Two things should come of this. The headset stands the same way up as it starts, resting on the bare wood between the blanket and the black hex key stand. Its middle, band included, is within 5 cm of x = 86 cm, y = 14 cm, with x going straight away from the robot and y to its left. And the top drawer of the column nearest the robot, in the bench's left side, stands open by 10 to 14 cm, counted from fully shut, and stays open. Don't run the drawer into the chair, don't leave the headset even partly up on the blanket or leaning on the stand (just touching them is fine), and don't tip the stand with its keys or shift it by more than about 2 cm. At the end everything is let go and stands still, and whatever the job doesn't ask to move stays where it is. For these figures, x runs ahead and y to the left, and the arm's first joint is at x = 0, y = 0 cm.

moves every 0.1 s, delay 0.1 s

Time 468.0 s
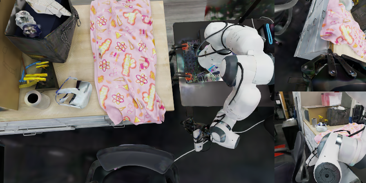C577 R569850277430562534480437575000e610704312

R501582515
R497577518
R494573521
R490563526
R488556530
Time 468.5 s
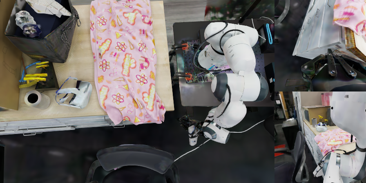C577 R569878286430562536481436574000e607724301

R486546532
R486539533
R488530529
R491524524
R496515515
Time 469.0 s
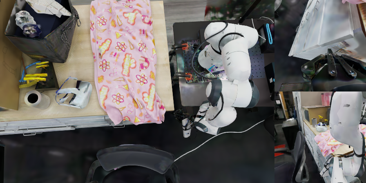C577 R563893298429561536482435574000e605736297

R499509507
R501505502
R502503500
R502503500
R502503501
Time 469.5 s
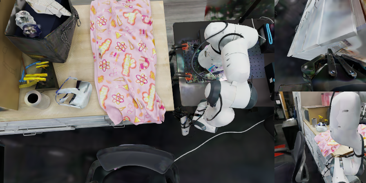C577 R562895300429561535482435574000e605739297

R502503502
R502502502
R503502502
R503501501
R502500500
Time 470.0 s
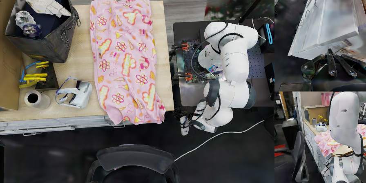C577 R562896301430562536481436574000e604739297

R501499500
hold
hold
hold
hold
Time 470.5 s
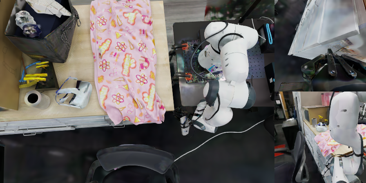C577 R562896301430562536481436574000e603739297

R494499508
R488499515
R482499519
R478499521
R478500516
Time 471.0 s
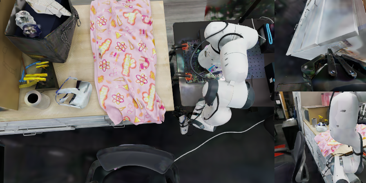C577 R560896303430561536480434573000e602739297

R478500511
R483500500498500500500
R488500492498499500500
R495500480498496500500
R499500472498493500500
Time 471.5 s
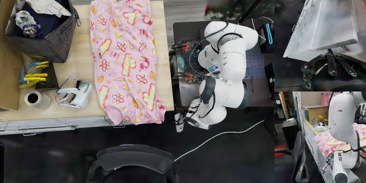C577 R553896306430561536480434573000e598739298

R501500464498491500500
R501500454498489500500
R502500447498488501500
R501499442497487501500
R501499443497488502500
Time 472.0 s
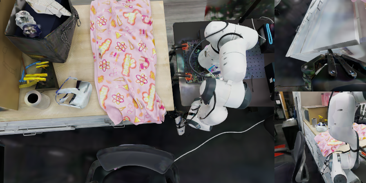C577 R554896299428563531473434571000e599739298

R501499447498489502500
R501499455498491503500
R500499466499493503500
R499499473499494503500
R499499477499495503500
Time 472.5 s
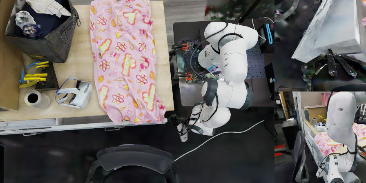C577 R554896286426563523467436569000e602740297

R499499479499495503500
R499499478499495503500
R499499477499495502500
R500499475499495502500
R500499475499495502500
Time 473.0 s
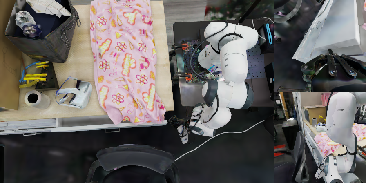C577 R554896283426563522465435568000e602740297

R500499478499496503500
R499499481499496503500
R499499483499497503500
R499499485499497503500
R499499486499497502500
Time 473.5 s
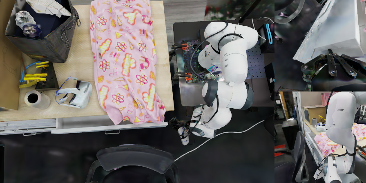C577 R554896280425563521464435567000e602741297

R499499487499497502500
R499499490
R499499493
R499499497
hold
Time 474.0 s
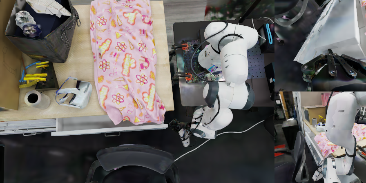C577 R555896276423562518463435567000e604742296

R499499504
R499499505
R499499505
R499499505
R499500505
R501500504
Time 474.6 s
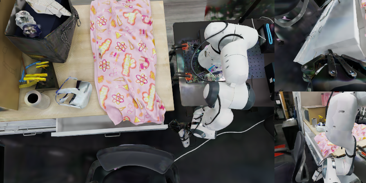C577 R554896276423561517463435566000e604742296

R502500504
R503500503
R503500503
R516494504
R530487505
R530486504
R537472501499502500528
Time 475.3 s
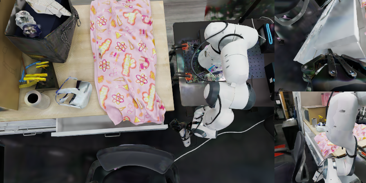C577 R557896277424562517462435566000e605740296

R540460500499503501528
R543444495499503502540
R544432491499503502540
R531444494500502502540
R517460500501502501540
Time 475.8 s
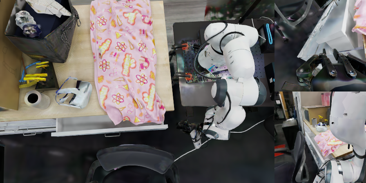C577 R572884273424563516462436567036e611731298

R505478507502502501540
R499490511502503501539
R499495510503503501529
R499496508502503500521
R500496504502502500511
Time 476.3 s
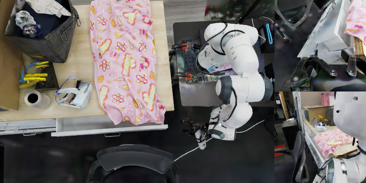C577 R575877273423562516463436567082e613724300

R500497501
R501497500
R501498499
hold
hold
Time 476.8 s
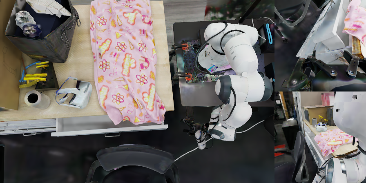C577 R574876274423562518464435567089e612724300

hold
hold
hold
hold
hold
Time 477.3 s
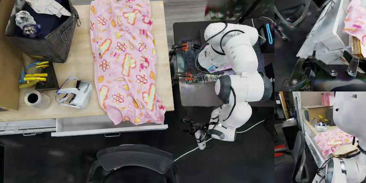C577 R575876274424562518464435567089e612723300

hold
hold
hold
hold
hold
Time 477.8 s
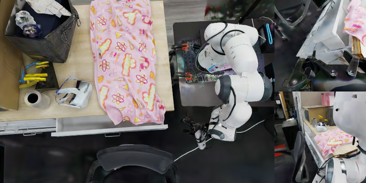C577 R575876274424562518464435567089e612723300

hold
hold
hold
hold
hold
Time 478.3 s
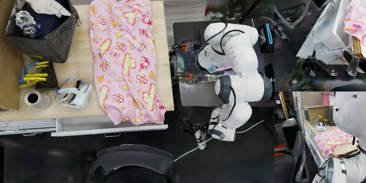C577 R575876274424562518464435567089e612723300

done
